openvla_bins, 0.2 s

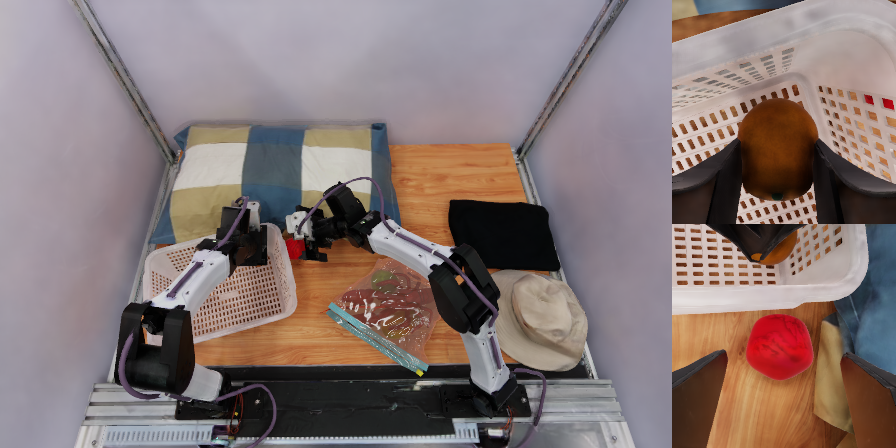R -93 45 989, -86 24 45, -15 -96 22, 83. L -210 84 1013, 11 -5 99, 99 -1 -11, 43. Camera 985, -1 -50 -87

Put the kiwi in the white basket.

128 128 127 128 128 127 231 128 131 133 128 128 128 70
